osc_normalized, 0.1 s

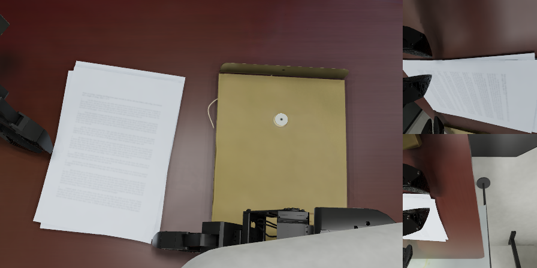R 163 130 33, -6 74 -67, 0 67 74, 24. L 298 364 37, -34 -57 -75, -5 -78 62, 28. Camera 145 63 875, 24 3 -97, 12 -99 0

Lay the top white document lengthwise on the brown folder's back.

[-0.003, 0.019, -0.012, 0.004, 0.013, -0.012, 0.45, 0.000, 0.000, 0.000, 0.000, 0.000, 0.000, 0.36]
